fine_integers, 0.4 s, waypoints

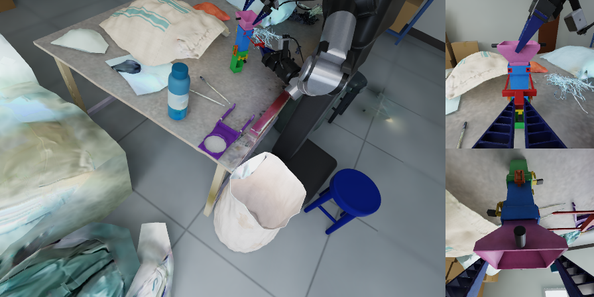R 387 161 296, 15 48 -86, -95 30 0, 92. L 245 207 239, 95 -30 -1, -30 -95 0, 14. Camera -246 1158 868, 29 -51 -81, -72 -67 17
38699,16096,29568,-15865,21607,4314,9189,24498,20748,23896,20631,-3219,20464,1374

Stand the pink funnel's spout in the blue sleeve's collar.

38621,16135,28787,-15861,21681,4266,5086,24484,20748,23893,20627,-3198,20466,0
